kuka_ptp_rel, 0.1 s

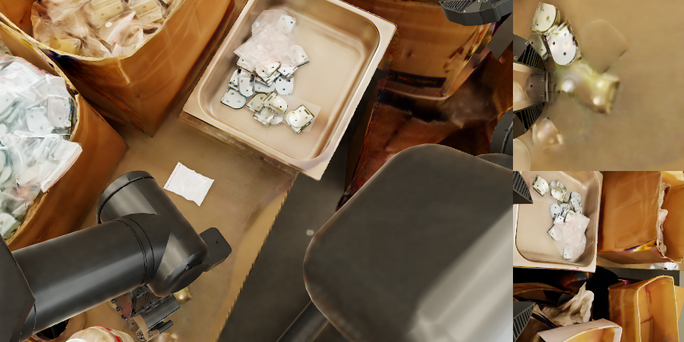R joints 36 -25 -78 -151 -27 70 70, 264 -443 241, 77 30 -57, 37 -93 0, 94. L joints 63 163 44 -128 92 69 7, 291 213 16, 8 35 -93, -98 19 -1, 32. Camera 126 112 915, 20 -22 -95, -74 -67 0

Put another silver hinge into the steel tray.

L: PTP_REL {A1 -0.45, A2 -0.05, A3 0.19, A4 -0.13, A5 -0.31, A6 0.14, A7 -0.72}
L: GRIP(20.9)
